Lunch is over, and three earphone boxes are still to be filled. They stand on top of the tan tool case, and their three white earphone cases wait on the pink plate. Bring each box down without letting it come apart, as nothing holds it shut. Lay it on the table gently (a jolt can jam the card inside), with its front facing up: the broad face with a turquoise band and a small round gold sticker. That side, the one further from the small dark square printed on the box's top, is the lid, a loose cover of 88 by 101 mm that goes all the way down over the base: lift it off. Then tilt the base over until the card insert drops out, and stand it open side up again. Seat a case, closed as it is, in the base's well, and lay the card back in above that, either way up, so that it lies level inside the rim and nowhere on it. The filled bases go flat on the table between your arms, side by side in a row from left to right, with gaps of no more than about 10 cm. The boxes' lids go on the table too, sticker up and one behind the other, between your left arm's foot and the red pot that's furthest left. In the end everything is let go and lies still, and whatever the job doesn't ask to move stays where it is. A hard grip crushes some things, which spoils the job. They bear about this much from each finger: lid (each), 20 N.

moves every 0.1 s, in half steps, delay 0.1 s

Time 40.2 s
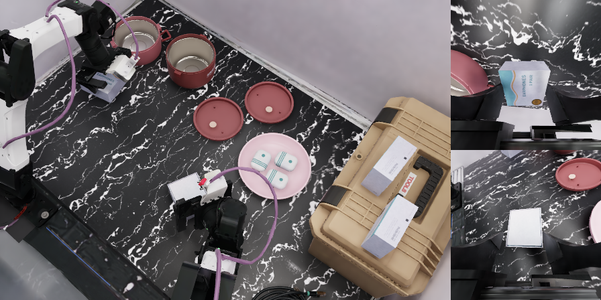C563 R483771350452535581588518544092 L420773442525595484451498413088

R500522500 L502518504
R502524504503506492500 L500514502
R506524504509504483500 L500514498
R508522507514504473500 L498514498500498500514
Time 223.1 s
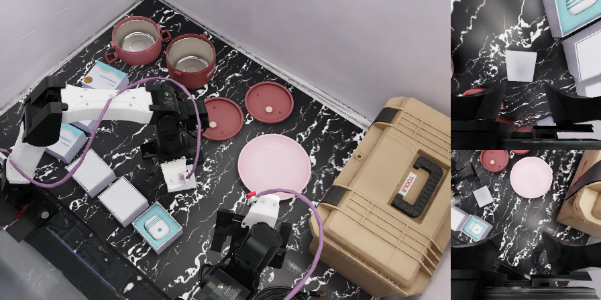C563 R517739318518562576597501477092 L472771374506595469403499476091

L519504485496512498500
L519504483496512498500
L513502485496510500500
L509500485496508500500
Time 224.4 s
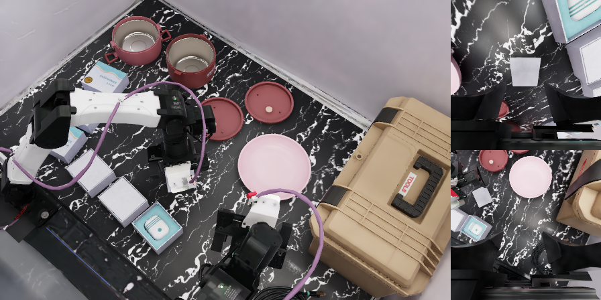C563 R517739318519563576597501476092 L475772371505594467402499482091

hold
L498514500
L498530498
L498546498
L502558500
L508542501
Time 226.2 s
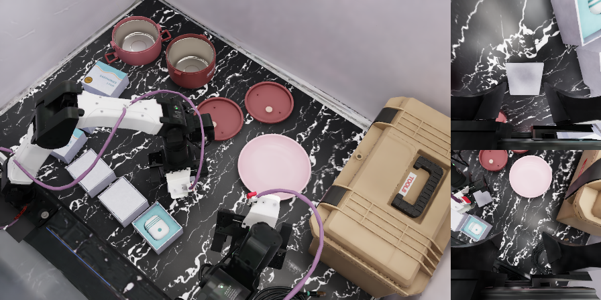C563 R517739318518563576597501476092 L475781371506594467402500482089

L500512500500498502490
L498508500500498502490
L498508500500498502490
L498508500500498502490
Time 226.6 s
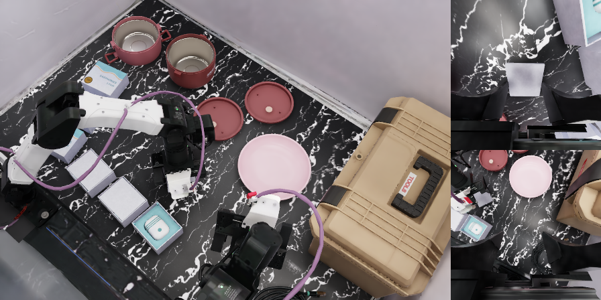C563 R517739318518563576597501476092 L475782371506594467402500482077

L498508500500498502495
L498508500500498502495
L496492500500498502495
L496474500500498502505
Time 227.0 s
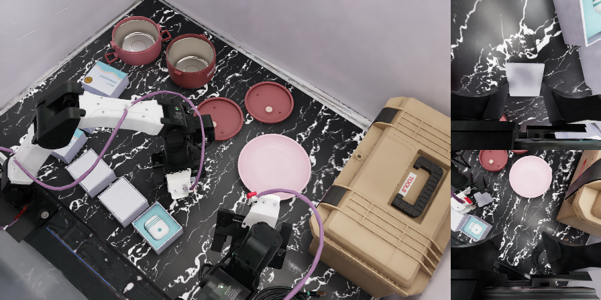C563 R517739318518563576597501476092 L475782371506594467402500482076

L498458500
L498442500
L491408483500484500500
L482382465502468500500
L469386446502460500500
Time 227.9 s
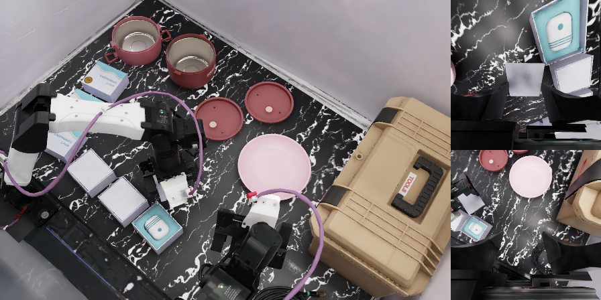C563 R517739318518563576597501476092 L469768359508594467407496465077

L472478440505456492500
L483472445507458488500
L493466456507460484500
L502464468507464484500
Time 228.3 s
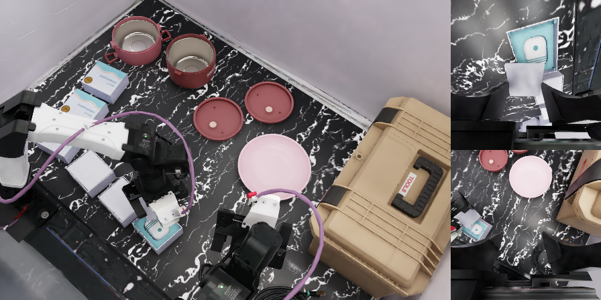C563 R517739318518563576597501476092 L460770347508595469413492451077

L509466485505472484500
L509468491505476486500
L508468494505478486500
L505468492505480486500
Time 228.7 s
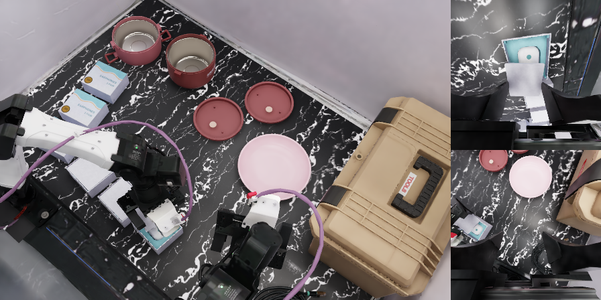C563 R517739318518563576597501476092 L458770342512595471419493441077

L505468490505484486500
L505468492505484486500
L508468494505486486500
L508468494505486486500
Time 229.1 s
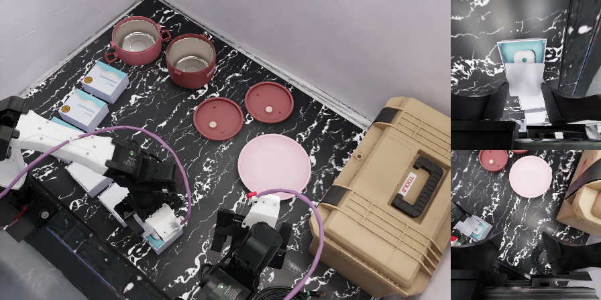C563 R517739318518563576597501476092 L457770339514595473423493437077

L508466496505486486500
L512466501505488484500
L514466505503490484500
L517466509503492484500
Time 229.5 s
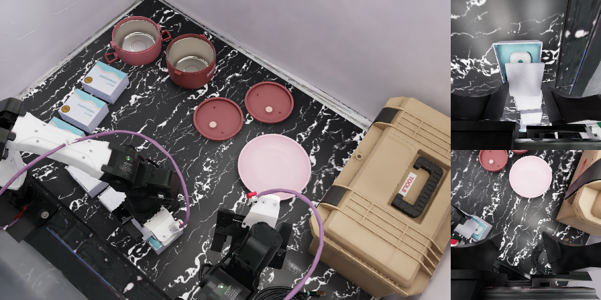C563 R517739318518563576597501476092 L455770337514596474425493434077

L517466509503494484500
L517466511503496484500
L517466511503496486500
L517468509503496486500
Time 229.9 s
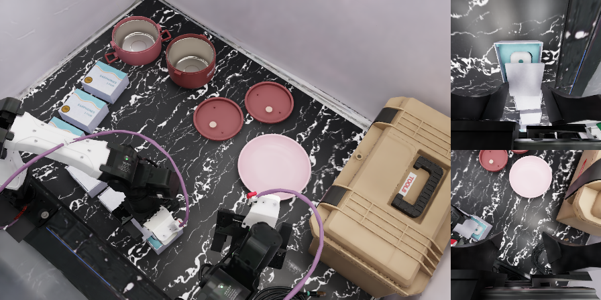C563 R517739318518563576597501476092 L456769337516595474425495434077

L512478507503496492500
L510488505502498494500
L508496503
L508496499
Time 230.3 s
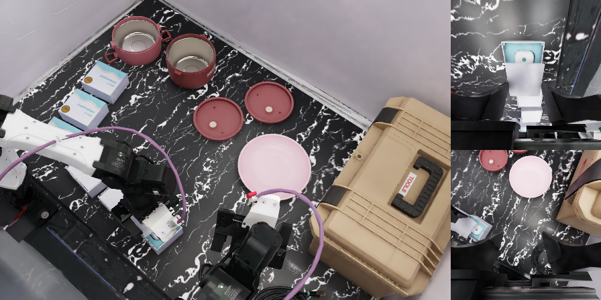C563 R517739318518563576597501476092 L457767338521595476426499433077

L506496498
L504496498
L504496498
L504496498
L504498498
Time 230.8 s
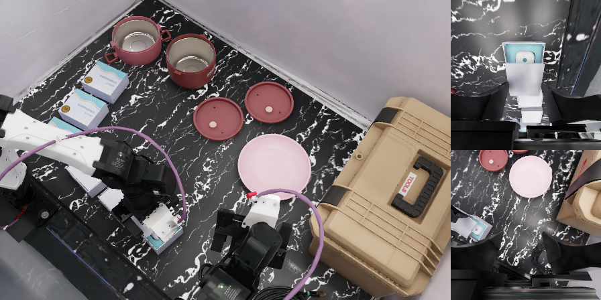C563 R517739318518563576597501476092 L457766338521595476426500433077

L502498500
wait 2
L507506490
L515510481
L519512479500498502500
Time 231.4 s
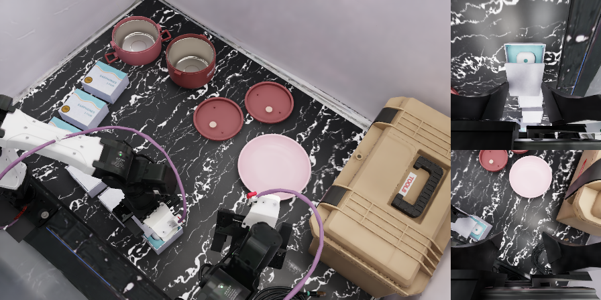C563 R517739318518563576597501476092 L458765338523594476426500433077

L519520479
L513528481502498506500
L509530485502498506500
L511528485502498506500
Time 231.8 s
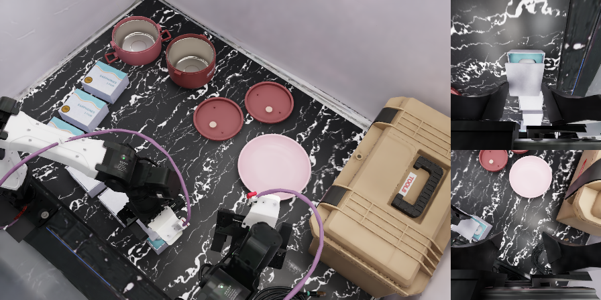C563 R517739318518563576597501476092 L461765335524594475426501433077

L511526485502496504500
L509528489502496506500
L504532494502498506500
L502530496502498506500
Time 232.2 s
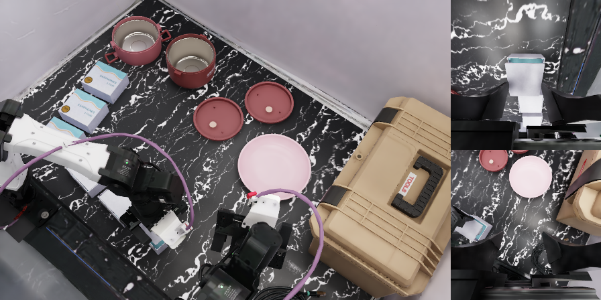C563 R517739318518563576597501476092 L463766334524594475427501432077

L500528498502498506500
L498526498502498506500
L496526498502500506500
L496526498502500506500
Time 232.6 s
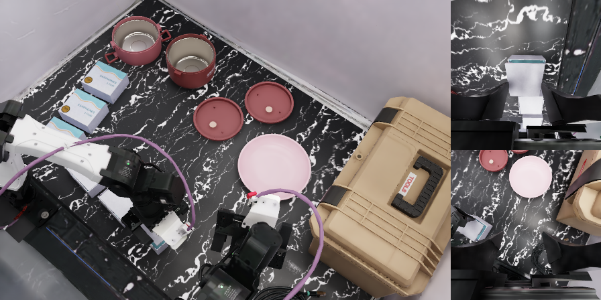C563 R517739318518563576597501476092 L463767333525594475427502432077

L494526498502500508500
L494524498502500508500
L492518501502500506500
L494508500
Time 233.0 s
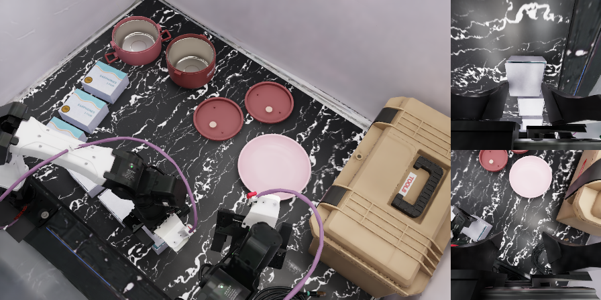C563 R517739318518563576597501476092 L463769333523594476427501432077

L494502500
L496502500
L496502500
L496502502
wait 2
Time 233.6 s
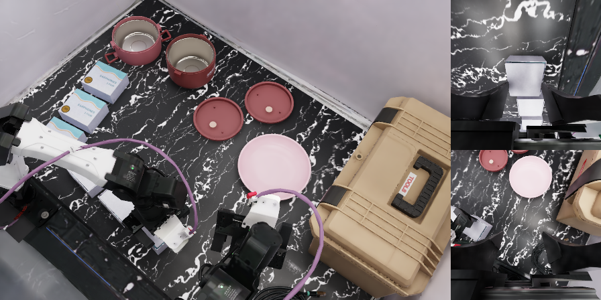C563 R517739318518563576597501476092 L463770333522595476427500432077

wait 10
L500498498
hold
hold
hold
hold
hold
hold
hold
L500498498
L500498496
L500498496
hold
hold
hold
hold
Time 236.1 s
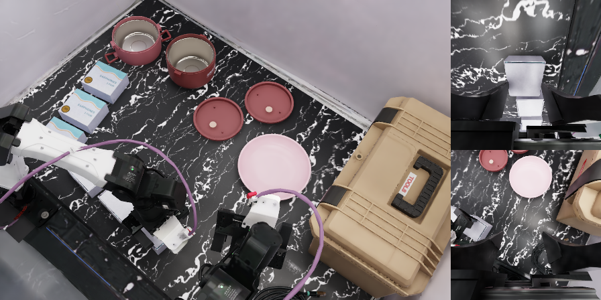C563 R517739318518563576597501476092 L463770333522595476427500432077

hold
hold
L500500500500500500514
hold
hold
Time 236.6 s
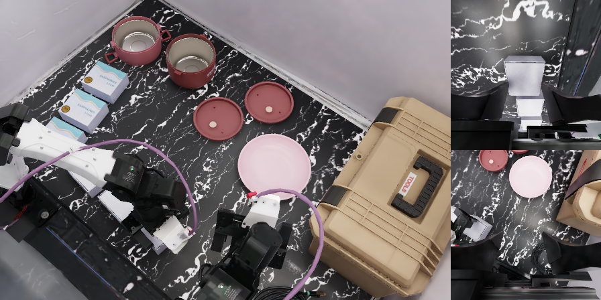C563 R517739318518563576597501476092 L463770333522595476427500432084

L500500502500502500490
L500500500500502500490
L500500500500502500492
hold
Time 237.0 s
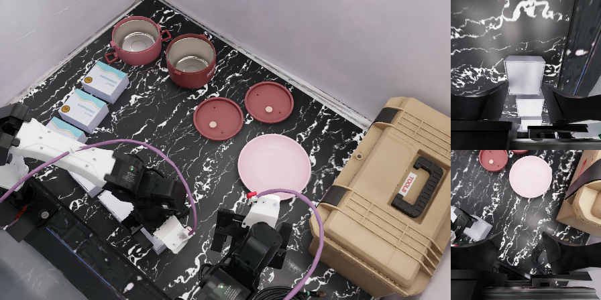C563 R517739318518563576597501476092 L463770333522595476427500432080

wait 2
L500502500
L500504500
L500504500
L500504500
L500504500500500502495
L500504500500500502495
L500504500500500502491
L500504500500500502494
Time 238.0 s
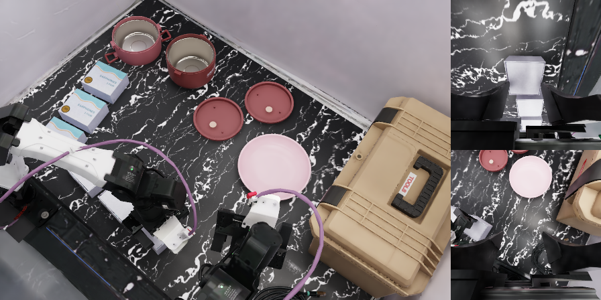C563 R517739318518563576597501476092 L463770333522595476427500432074

L498504500
L498504500
L500504500
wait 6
L498480502500500500522
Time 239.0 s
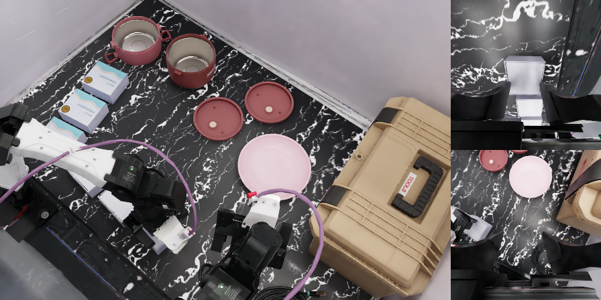C563 R517739318518563576597501476092 L463770333522595476427500432070

L498456504500500500522
L493420518500500500516
L488390531
L477374544
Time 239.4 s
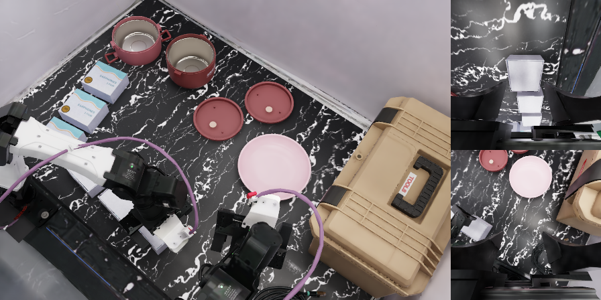C563 R517739318518563576597501476092 L463765333521595477426500432091

L465366554
L466398540
L467436522
L468474508
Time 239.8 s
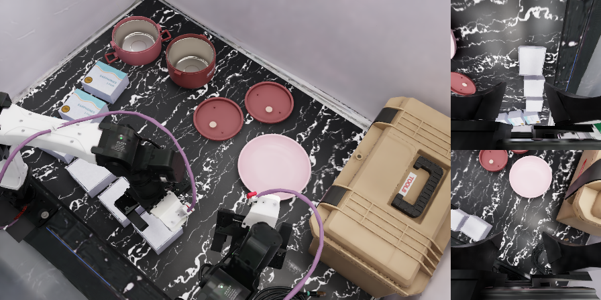C563 R517739318518563576597501476092 L463749339524594477427502432091

L476486503
L486486503
L490484503
L492484502
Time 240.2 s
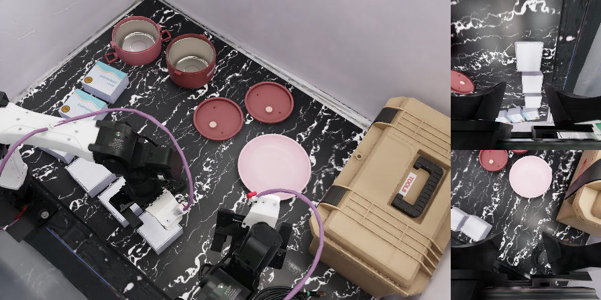C563 R517739318518563576597501476092 L460749340520595477426500432091

L496486502
L498490502
hold
hold
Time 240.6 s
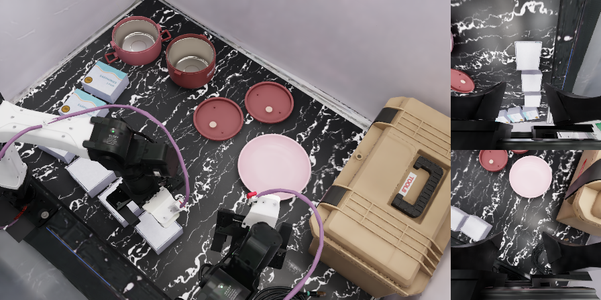C563 R517739318518563576597501476092 L459746340522595476426500432091

L502504500
L502504500
L502504500
L502504500
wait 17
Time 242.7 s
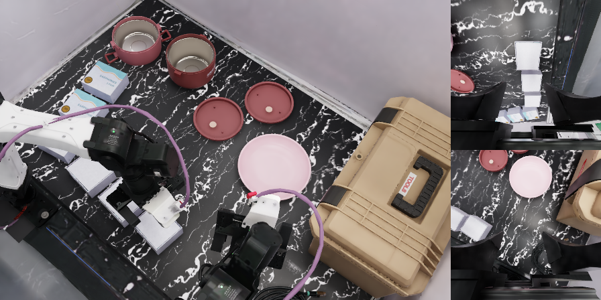C563 R517739318518563576597501476092 L459747340521595476426500432091

hold
hold
hold
hold
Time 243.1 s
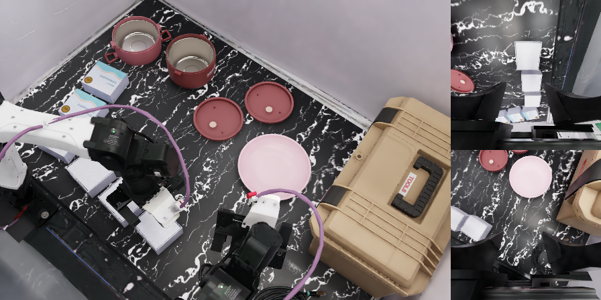C563 R517739318518563576597501476092 L459747340521595476426500432091

done
